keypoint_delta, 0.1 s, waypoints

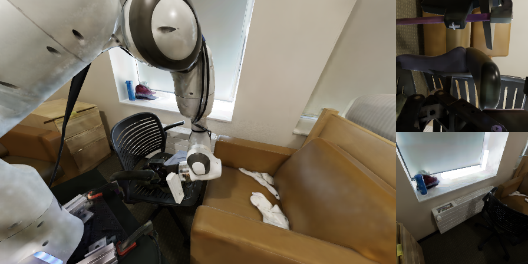R -204 489 435, -95 29 8, -28 -96 4, 88. Camera 458, 4 48 87, 100 -7 0

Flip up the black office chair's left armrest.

R487504501503502495500512499
